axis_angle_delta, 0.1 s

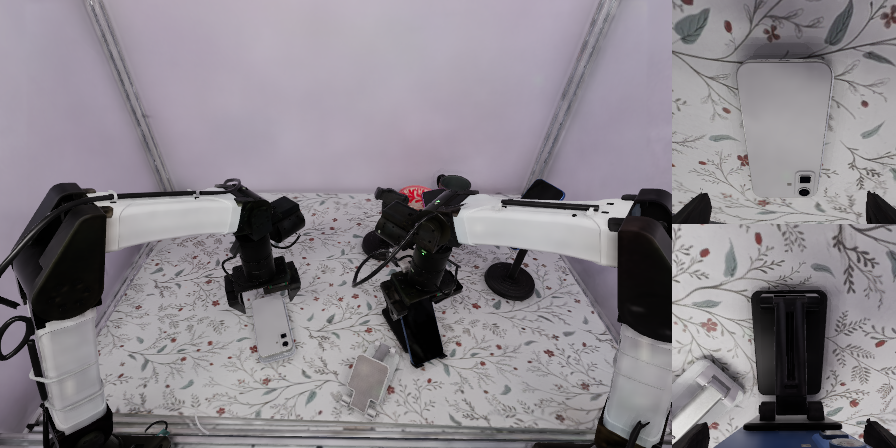R 249 -133 99, 8 3 -100, 39 -92 1, 93. L 266 165 88, -1 0 -100, 32 -95 0, 94. Camera -174 4 668, 76 3 -64, 2 -100 -2

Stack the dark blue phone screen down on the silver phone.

right position: 0.0 -0.1 0.0; gripper: 5.5
left position: -0.3 -1.1 0.3; rotation: -0.62 -0.04 -0.78 8.3; gripper: 9.4
